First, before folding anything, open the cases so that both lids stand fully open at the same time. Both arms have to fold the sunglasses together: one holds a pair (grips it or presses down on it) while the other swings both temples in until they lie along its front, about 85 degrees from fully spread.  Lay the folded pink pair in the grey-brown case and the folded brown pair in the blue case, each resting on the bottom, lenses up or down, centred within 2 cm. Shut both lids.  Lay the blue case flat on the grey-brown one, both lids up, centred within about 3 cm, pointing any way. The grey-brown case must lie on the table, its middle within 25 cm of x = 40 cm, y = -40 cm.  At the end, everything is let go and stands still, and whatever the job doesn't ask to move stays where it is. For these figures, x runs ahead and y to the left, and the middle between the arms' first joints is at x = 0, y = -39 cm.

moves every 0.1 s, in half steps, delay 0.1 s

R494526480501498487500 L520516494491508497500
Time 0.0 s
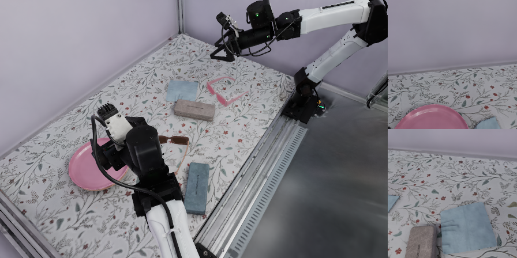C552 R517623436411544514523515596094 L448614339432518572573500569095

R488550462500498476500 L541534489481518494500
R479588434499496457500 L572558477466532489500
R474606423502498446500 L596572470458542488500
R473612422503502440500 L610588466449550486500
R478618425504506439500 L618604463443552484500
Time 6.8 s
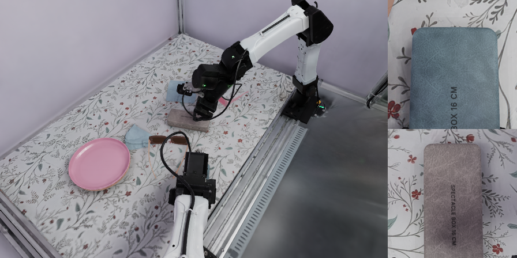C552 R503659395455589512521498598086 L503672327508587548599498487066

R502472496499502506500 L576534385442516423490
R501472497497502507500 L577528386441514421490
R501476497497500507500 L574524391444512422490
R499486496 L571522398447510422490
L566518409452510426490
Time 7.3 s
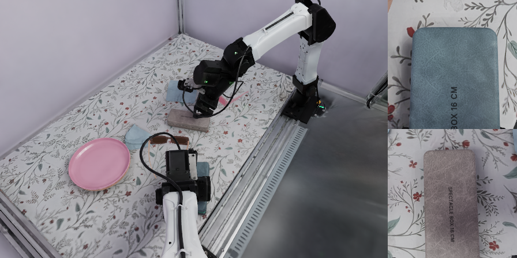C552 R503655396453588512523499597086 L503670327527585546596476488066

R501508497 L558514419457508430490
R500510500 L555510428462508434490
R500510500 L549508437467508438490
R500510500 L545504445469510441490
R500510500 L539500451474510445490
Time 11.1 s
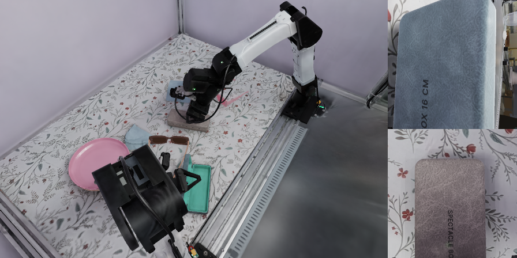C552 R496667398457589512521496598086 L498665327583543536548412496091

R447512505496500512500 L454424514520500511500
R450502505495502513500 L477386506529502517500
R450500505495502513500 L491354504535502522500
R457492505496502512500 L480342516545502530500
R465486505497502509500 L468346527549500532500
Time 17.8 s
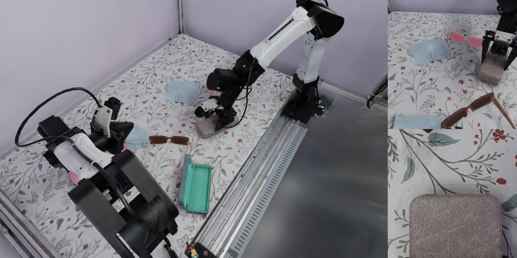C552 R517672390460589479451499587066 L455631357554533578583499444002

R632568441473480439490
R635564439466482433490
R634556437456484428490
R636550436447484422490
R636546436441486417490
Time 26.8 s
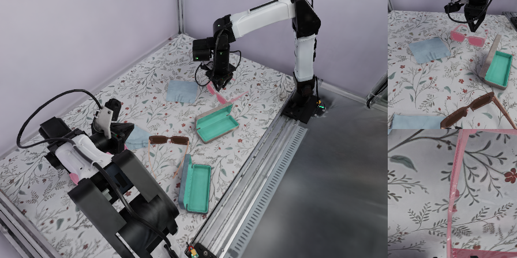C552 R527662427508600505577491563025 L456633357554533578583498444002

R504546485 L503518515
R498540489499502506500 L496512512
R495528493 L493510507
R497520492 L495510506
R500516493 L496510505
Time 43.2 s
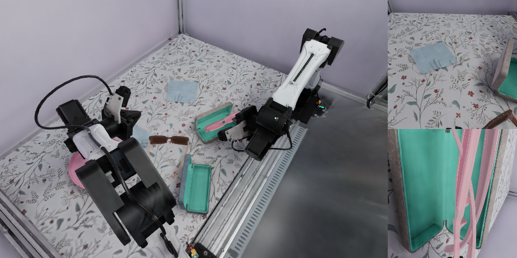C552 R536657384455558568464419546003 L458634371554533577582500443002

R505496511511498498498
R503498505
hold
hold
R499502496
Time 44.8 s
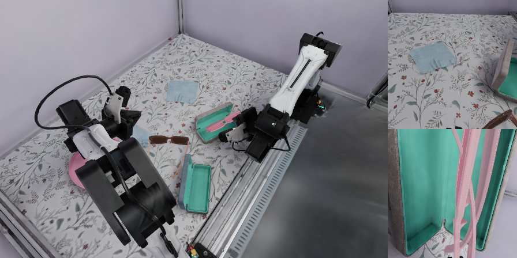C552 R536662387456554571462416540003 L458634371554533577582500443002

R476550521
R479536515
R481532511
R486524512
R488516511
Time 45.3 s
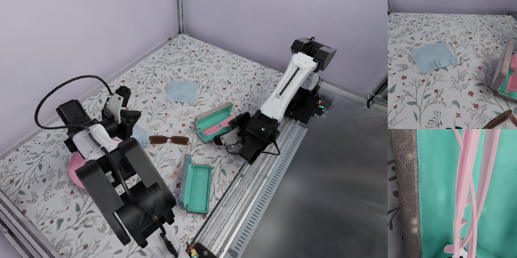C552 R534670390457555571463417542003 L458634371554533577582500443002

R488508511
R490504510
R490504510
R491504511
R492502510503500501514
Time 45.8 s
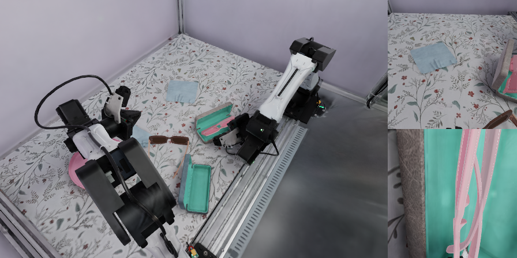C552 R533672390457556571464417543003 L458634371554533578582500443002

R495500506503500501508
R498500501503500501506
hold
hold
R499496498
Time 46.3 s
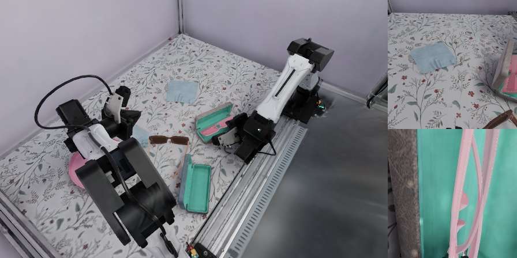C552 R533672391457555572463417541011 L458634371554533578582500443002

R499494498
R501496497
R501496497
R505486487
R511478478
R517468469
R524466464
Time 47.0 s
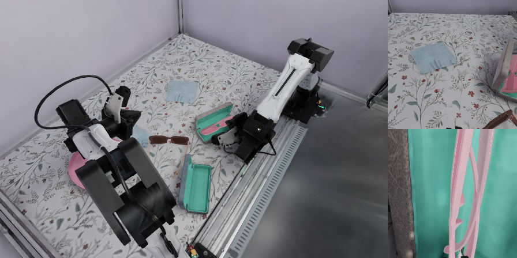C552 R532670390457554572464416542011 L458634371554533578582500443002

R528452466
R530440472
R528444484
R526448489498504494500
R524464496497504495500
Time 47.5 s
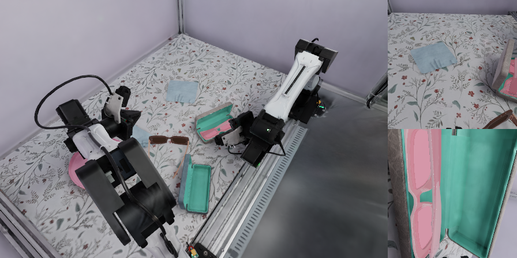C552 R534662385455553572465415540011 L458634371554533578582500443002

R521476495495504496500
R519484496493504497500
R517486493492504498500
R516488491490502500500
R515488490490502500500
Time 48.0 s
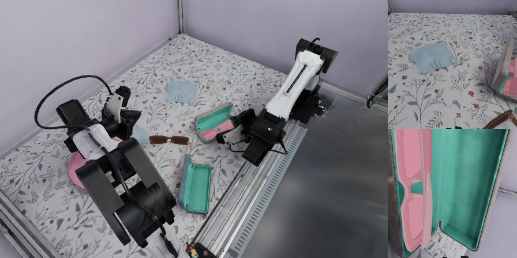C552 R535659385457551574463415538011 L458634371554533578582500443002

R513490491490502500500
R508490494493502500500
R504496499
hold
hold
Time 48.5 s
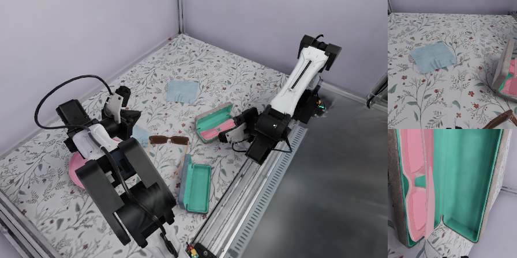C552 R537658384457555572464417542011 L458634371554533578582500443002

hold
hold
R481492515498502501500 L507506500489488495500
R466484528 L513514501479474490500
R443474548495504503489 L523526501466456482500
R421468566492504506489 L532526500459442479500
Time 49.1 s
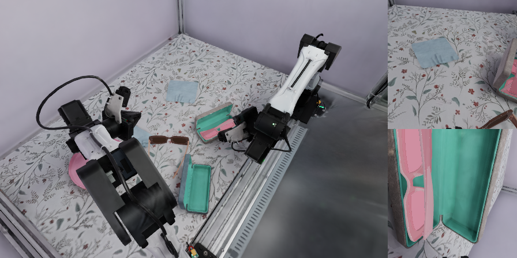C552 R536657385458556572464417543007 L459637371550537578585493448002

R407474576493502507500 L528516505456432479500
R403486578497498507500 L518512509455424480500
R408502571502494506500 L510520508454418478505
R412514565503494505500 L508530502451416478505
R431528545503492505500 L507536495450414476505
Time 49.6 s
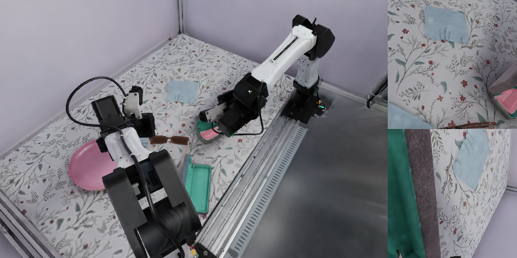C552 R521653399462560570469420551000 L468642372529556577595471485003

R450534529505492507500 L508538490447414476500
R469528514506492505500 L508538487446412474505
R477518506506494505500 L506528491447412476500
R478508507506496505500 L505528494448412477500
R482506510508498504500 L507544488444412475500
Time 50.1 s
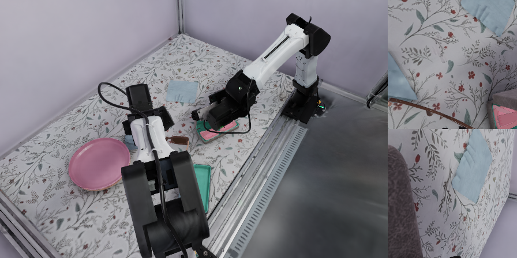C552 R516657403460561568468421552000 L474647373508577563585461537007

R494512495508498504500 L510556479440414473505
R504518481508498504500 L514556474439414474505
R514522464507500503500 L515550473440414476505
R522528451506500501500 L520548469440416476500
R526528443507500500500 L521544466442422479500
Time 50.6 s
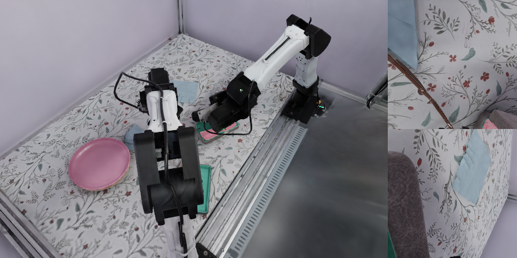C552 R516658400458560568469420551000 L479655375500593536551469580013

R528526445 L520542462446430481500
R528536445 L514532461454444486510
R529546446 L510524462462454490510
R532528451 L505514465473470496506
R534504455499504496500 L502508472482482498500
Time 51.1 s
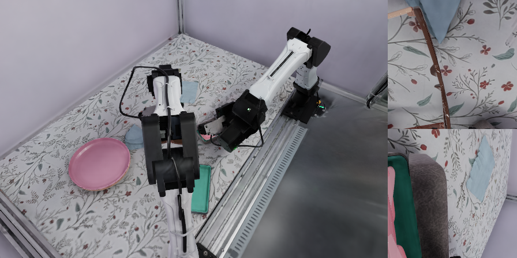C552 R521660390456557569469418548000 L483660374503599512518488598023

R531482481479498502500 L503506476488490501500
R528468510460492505500 L501506484491494501500
R528466541440484512500 L501506487494496502500
R512450545423478519500 L500504490
R494450541412474524500 L499504491
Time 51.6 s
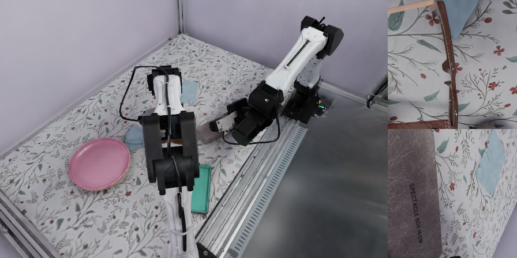C552 R530656392453566558469426559000 L483661372503600508512492599023

R484462530412470524500 L498504494
R483472521414464523500 L497504495
R484470516414460523500 L496504498
R486464512413456525500 L497504499
R487454509413454528500
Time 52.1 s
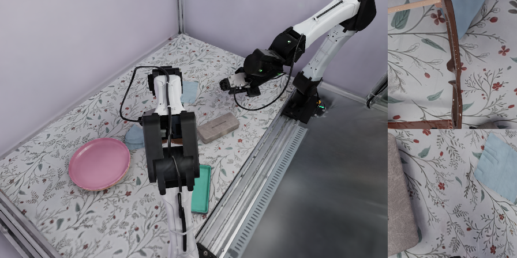C552 R533647407440578517472460587000 L483661371503600506511493599023

R492450506412450531514
R495446503413448533505
R498444501413444535500
R502438499412442538500
R505436494419444538505
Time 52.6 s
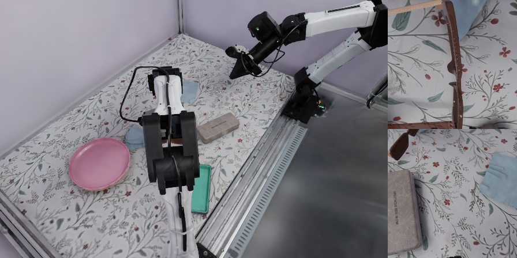C552 R534639421429565474468502595001 L483661371502600506511494599023

R508436490427446538505
R508444483441452533505
R506446484452458533505
R502452482469468529505
R500458483480476524505
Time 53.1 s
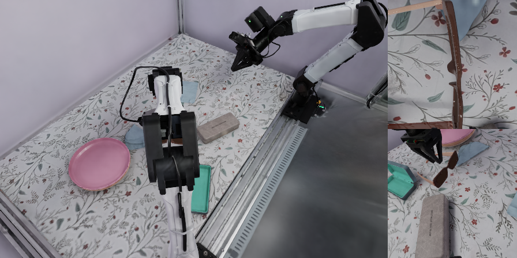C552 R536634424429541442452531582001 L483661371502600506511494599023

R500464486489482520505
R498470489492486517505
R495474493493488515505
R495476496495490513500
R494480499496492512500
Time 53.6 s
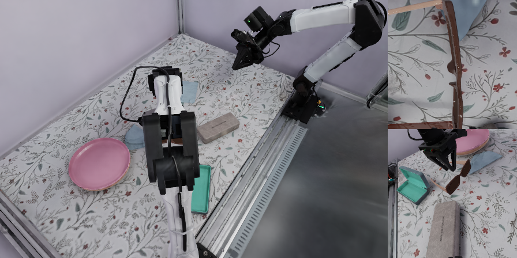C552 R536631423431534436445533577002 L483661371502600506511494599023

R496486498497494509500
R499492498497496507500
R499496498
hold
hold
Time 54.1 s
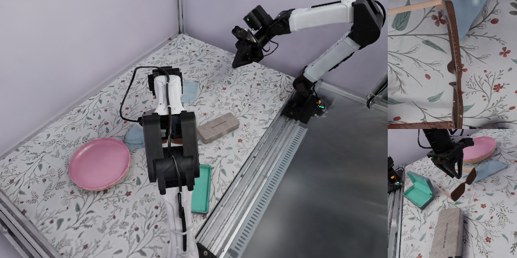C552 R536629422431529433441532574002 L483661371502600506511494599023

R500504500
R500504500
R500506500
R500506500
R500506500
R500506500
R500506500
R500506500
R500504500
R502504499
R502504499
R500504500
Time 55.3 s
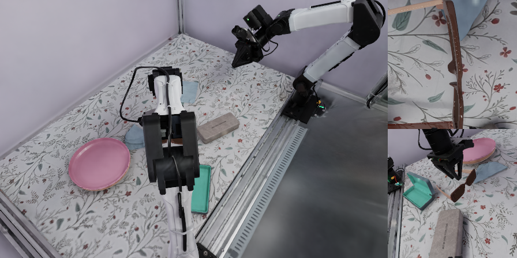C552 R536629422431529433441531574002 L483661371502600506511494599023

R501504502
R502504499 L504504499499500513500
L508508502498502526500
L509512503497502538500
L508510509500500546500
L499510513502498552500
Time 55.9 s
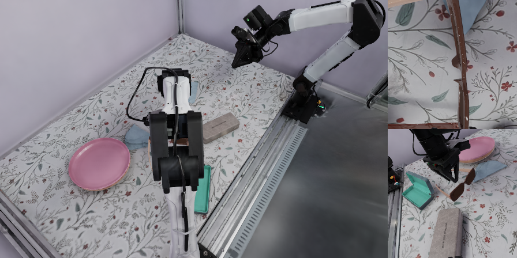C552 R536629423431529434442532575002 L486663370493600503515498599023

L491512511501496555500
L487512513502494557500
L486510512502494559500
L487506513505494560500
L487500516505496560500
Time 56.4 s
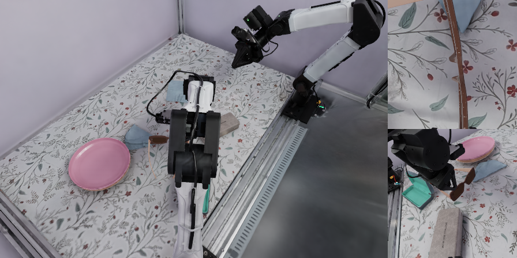C552 R536629423431529434442532575002 L490667370464593501517506598023

L488494518506496559500
L486486519508496558500
L477484516507496546500
L469484511508496533500
L470482509506496520500
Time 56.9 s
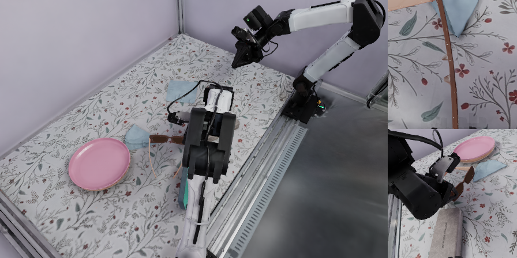C552 R536629423431529434442532575002 L491672372440580501516512598023

L474480508506496513500
L478484507507496510500
L480486506506496508500
L480486506506496508500
L480486506506496508500
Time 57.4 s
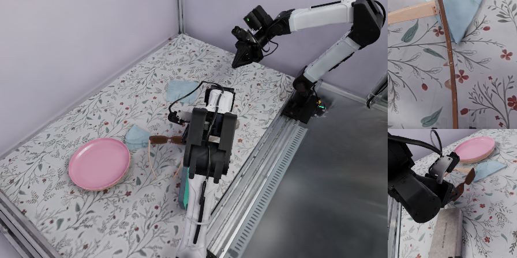C552 R536629422431529434442531575002 L490671372437577501516511598023

L483486507505496507500
L487488506503498505500
L495492506
L501494504
L502496503
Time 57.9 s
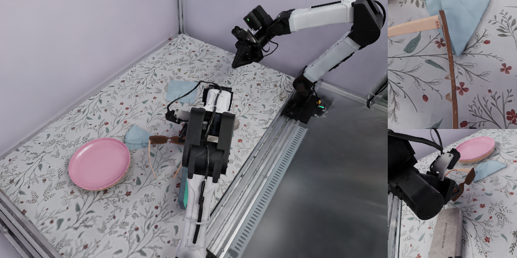C552 R536629422431529434442531575002 L488670373434575502513510599023

hold
hold
hold
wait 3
L502502499499500498476
L503502501499500498476
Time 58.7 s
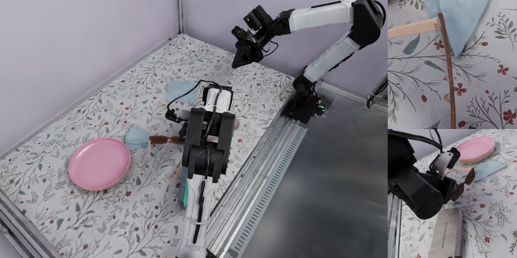C552 R536629422431529434442531575002 L488669373434575502513509599018

L503502501499500498488
hold
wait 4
R493500483503486505500
R485500464507472510500
R474498440514454520500 L502492499
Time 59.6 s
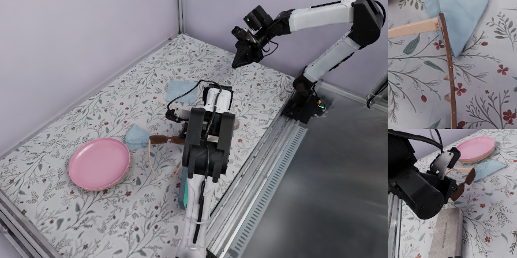C552 R536630422432530433441532574002 L488669373434575502513510599004

R463488421518438529500 L502480499
R460480413520430537500 L502452496
R461478411520428540500 L501424494
R472482420516434538500 L502410482497524488497
R480486429513442533500 L501404470493546476498
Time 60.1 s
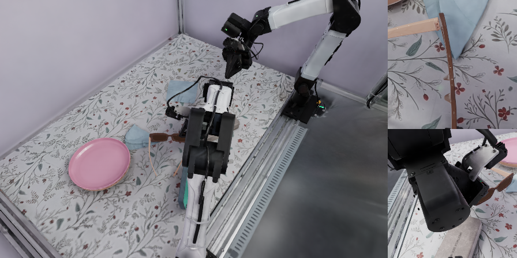C552 R528631408457532415415517549002 L488665374435576502514510599004

R490488446508454526500 L503400454490566464498
R495488457505464521500 L503392466497576456497
R502488474500476514500 L511404478497582453498
R504488485497486509500 L521426481494588453498
R502490492496492508500 L534450489496590466498
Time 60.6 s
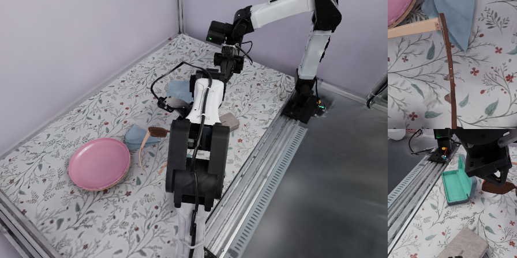C552 R525630399475534410404503528002 L488648364455588514548511587003

R498488494495494506500 L539466493504592478498
R497488495495496506500 L539474500519592499498
R497488495495496503500 L534472511535590515498
R495488496495496503500 L527466522549588525498
R495490496 L528458537558586531498
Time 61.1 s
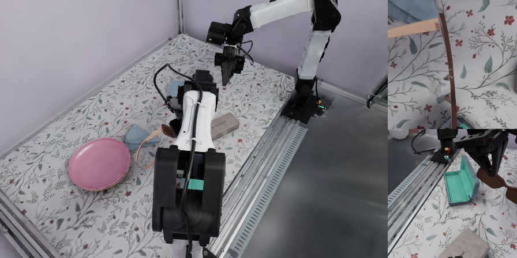C552 R525630399476533409403501526002 L491646357473592528584508554003

R499496496 L530452547561586533498
L531450552564586534498
L531448552567586534498
L534444550567586534498
L538440549570586535498
